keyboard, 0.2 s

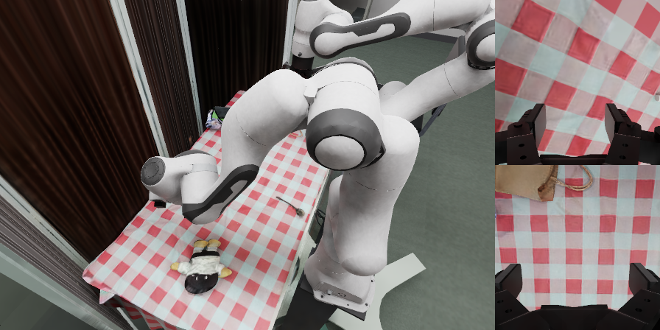R 195 626 950, -1 100 1, 89 2 -46, 85. L -168 799 545, 16 92 36, 0 -37 93, 48. Camera 934, 0 75 67, 100 0 0

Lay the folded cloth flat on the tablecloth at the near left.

L> d7 w27 i2 x1
